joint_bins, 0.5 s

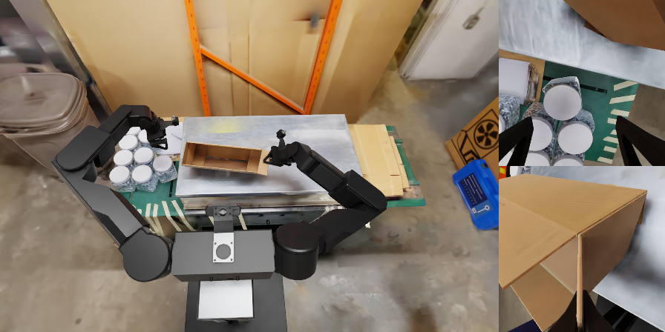R joints -57 53 49 -119 -115 -45 57, 404 -154 315, 22 66 -72, 19 -75 -64, 2. L joints 103 -44 -112 67 93 -56 -64, 518 269 314, 4 -21 -98, -97 -23 1, 71. Camera -185 -48 1254, 52 -3 -86, -4 -100 2

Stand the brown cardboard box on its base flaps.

133 132 109 167 111 109 174 0 116 125 128 108 108 114 139 254
